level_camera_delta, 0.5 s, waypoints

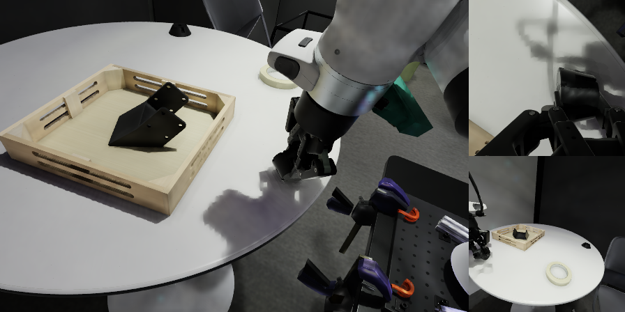R 128 324 338, -5 97 24, 18 25 -95, 36. Camera 366, 6 68 73, 100 -9 0

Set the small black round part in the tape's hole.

R502468499500500500464
